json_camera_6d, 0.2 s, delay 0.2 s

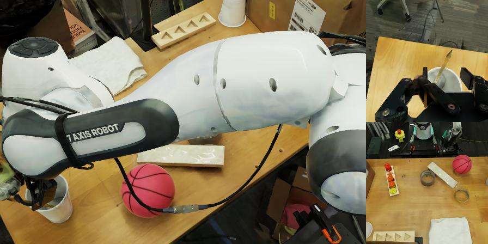R -307 143 788, -26 74 62, -71 -58 40, 59. Camera 876, 0 -56 -83
{"arm": {"position": [-0.307, 0.143, 0.788], "rotation": [-0.654, 0.335, -0.678, -0.709, -0.584, 0.396], "gripper": 0.059}}

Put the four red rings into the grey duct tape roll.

{"arm": {"position": [-0.303, 0.122, 0.764], "rotation": [-0.657, 0.336, -0.675, -0.707, -0.584, 0.399], "gripper": 0.059}}
